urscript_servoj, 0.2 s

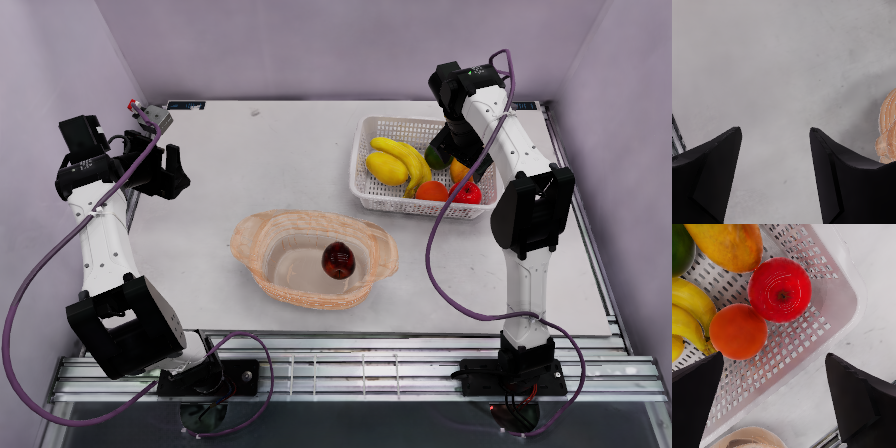R joints 16 124 127 -88 25 62, 412 -233 167, 19 -39 -90, -75 -65 13, 83. L joints 26 77 74 -45 38 35, 340 369 240, 74 -34 -59, -41 -91 0, 59. Camera -204 30 933, 52 2 -85, 0 -100 -2
servoj([0.2744, 2.1650, 2.2137, -1.5331, 0.4299, 1.0895]) # right
rq_move(4) # right
servoj([0.4491, 1.3483, 1.2947, -0.7904, 0.6716, 0.6036]) # left
rq_move(77) # left

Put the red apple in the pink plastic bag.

servoj([0.2467, 2.2336, 2.2397, -1.5215, 0.3936, 1.0987]) # right
rq_move(0) # right
rq_move(76) # left
